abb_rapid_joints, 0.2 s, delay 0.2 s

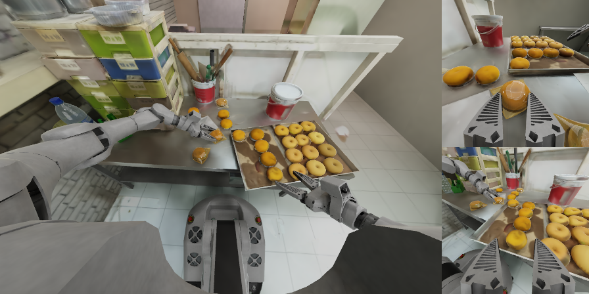R joints -135 -23 35 -145 25 -9 24, 263 -268 82, 72 37 -59, 46 -89 0, 96. L joints 0 45 72 -60 -38 -6 -58, 570 70 22, 11 -80 -59, -99 -14 0, 70. Base. Head 0 54. Camera 48 25 612, 59 1 -81, 1 -100 0
T_ROB_R: MoveAbsJ [-135.1,-23.3,35.0,-144.7,25.2,-9.0,24.5], vmax, fine, tool0;
T_ROB_R: g_MoveTo 96.3;
T_ROB_L: MoveAbsJ [0.1,44.8,72.4,-60.3,-37.9,-6.5,-58.0], vmax, fine, tool0;
T_ROB_L: g_MoveTo 69.7;
Set_base [0.0,0.0,0.0];
Set_head [0.0,54.4];

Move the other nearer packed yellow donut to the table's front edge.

T_ROB_R: g_MoveTo 97.9;
T_ROB_L: MoveAbsJ [0.1,44.9,72.5,-59.9,-38.4,-6.9,-58.5], vmax, fine, tool0;
T_ROB_L: g_MoveTo 69.3;
Set_base [-0.1,0.0,0.0];
Set_head [0.0,54.3];
